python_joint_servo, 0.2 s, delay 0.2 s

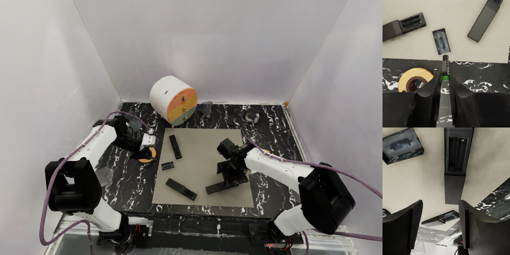R joints 35 89 55 -52 0 111, 212 -118 64, 7 3 -100, -96 -25 -8, 56. L joints 2 96 74 -70 45 93, 296 218 139, 0 -71 -71, -100 0 0, 9. Camera -81 8 817, 62 2 -78, -1 -100 -3
right.servo_j([0.619, 1.549, 0.957, -0.907, 0.009, 1.932])
right.gripper.move(0.056)
left.servo_j([0.028, 1.676, 1.297, -1.226, 0.791, 1.617])
left.gripper.move(0.009)

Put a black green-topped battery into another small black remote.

right.servo_j([0.621, 1.574, 0.919, -0.924, -0.008, 1.934])
left.gripper.move(0.000)
